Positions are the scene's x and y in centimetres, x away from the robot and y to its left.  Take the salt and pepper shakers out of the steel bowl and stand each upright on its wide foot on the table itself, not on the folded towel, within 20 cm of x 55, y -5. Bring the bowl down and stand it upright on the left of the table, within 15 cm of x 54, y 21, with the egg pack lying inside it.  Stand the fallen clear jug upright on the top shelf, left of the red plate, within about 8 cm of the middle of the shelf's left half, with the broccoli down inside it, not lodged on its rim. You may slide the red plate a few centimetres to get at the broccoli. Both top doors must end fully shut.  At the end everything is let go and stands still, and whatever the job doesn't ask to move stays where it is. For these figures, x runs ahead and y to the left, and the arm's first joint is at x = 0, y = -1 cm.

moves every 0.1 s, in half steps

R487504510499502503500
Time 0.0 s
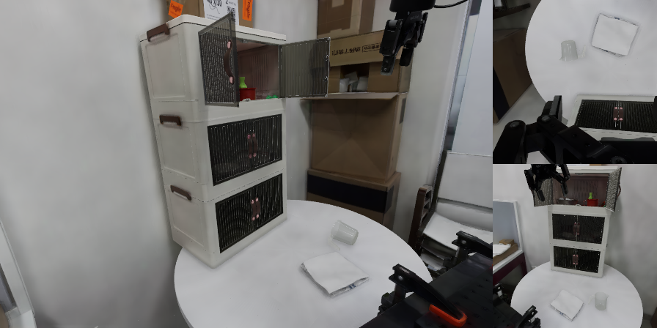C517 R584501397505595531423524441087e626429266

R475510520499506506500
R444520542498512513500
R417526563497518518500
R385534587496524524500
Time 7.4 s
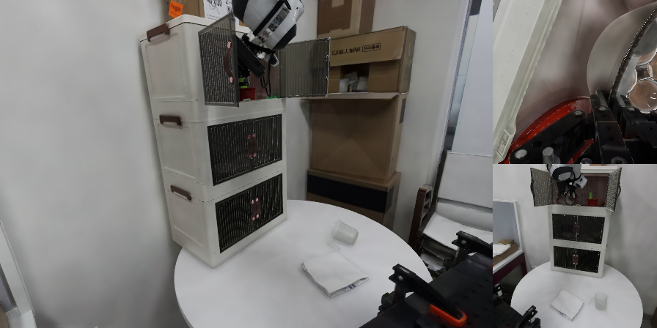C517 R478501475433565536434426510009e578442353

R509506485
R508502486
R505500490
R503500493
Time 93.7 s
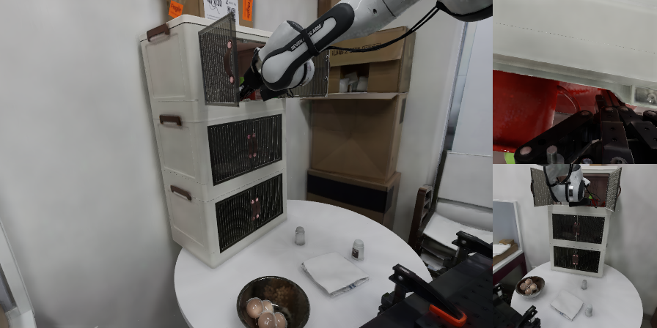C517 R487515490443560556439515422000e597458373

R488510496499500503500
R483512492
R475514487499498503500
R470514481499496503500
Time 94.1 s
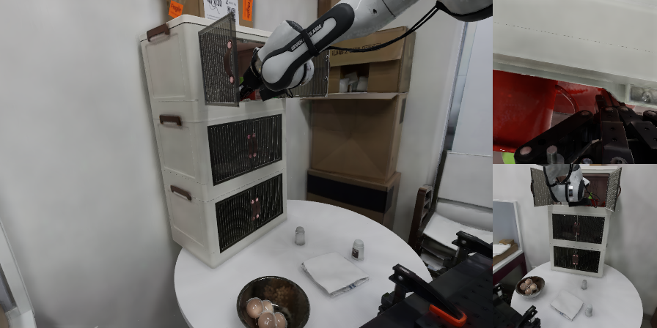C517 R487515490443560556439515422000e597458373

R465514477499494503500
R463514474499494503500
R464516473499492503500
R470516478499494503500
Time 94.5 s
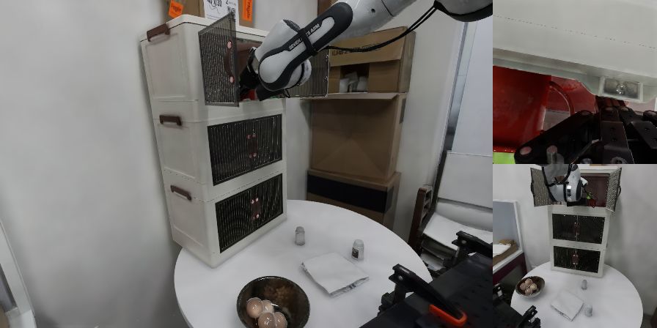C517 R483515487441560555440514421000e596458373

R474516481
R475518482
R474518481501494502500
R473518479500494500500
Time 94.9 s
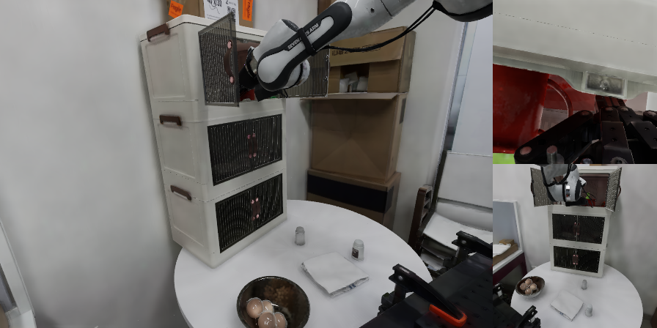C517 R481515486441560554441514420000e596458372

R472518477498494501500
R476518480
R479518485
R484518489
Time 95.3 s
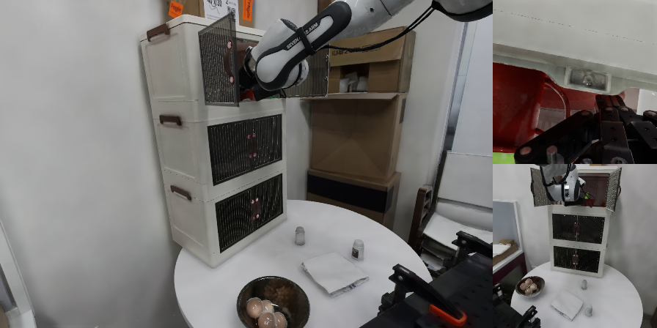C517 R480515484440559553442514420000e595458372

R485520491
R488520491
R488520491
R488518491
R488518491
R488518491
R489518493
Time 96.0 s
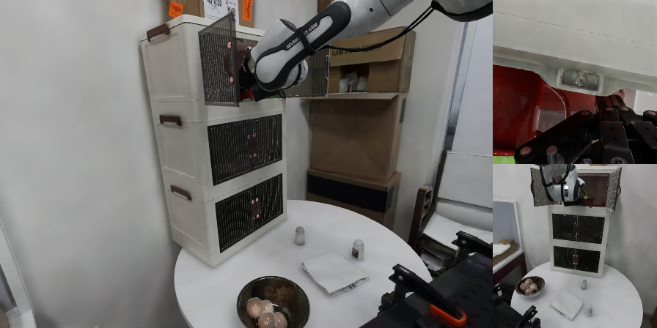C517 R479515483439559553443514419000e595458372

R491516496
R494516499
R498512501
R500508504
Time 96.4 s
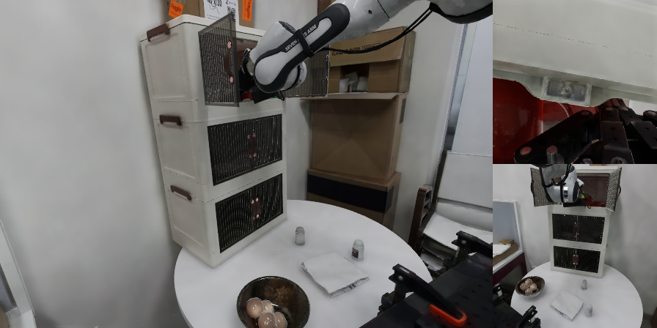C517 R478517482439560552443513419000e595458373

R501504506
R503500505
R503498505
R504498507
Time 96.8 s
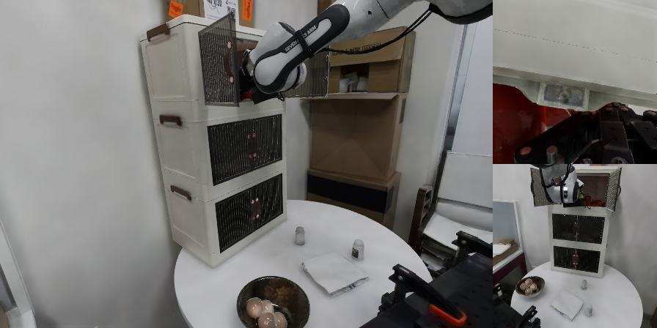C517 R477517482439560552443513419000e595458373

R504498507
R504498507
R504498507
R504498507
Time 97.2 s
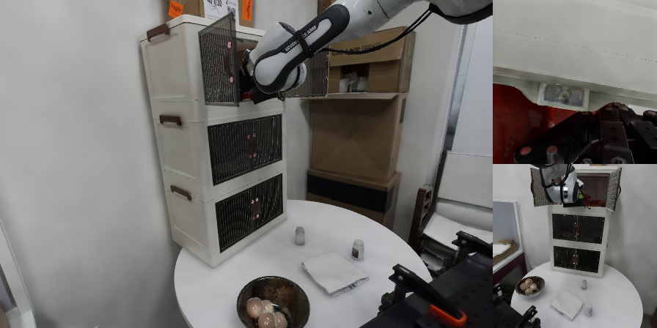C517 R477517482439560552443513419000e595458373

R504498507
R504498507
R504498507
R504492507
R504486507503498501500
R504480507
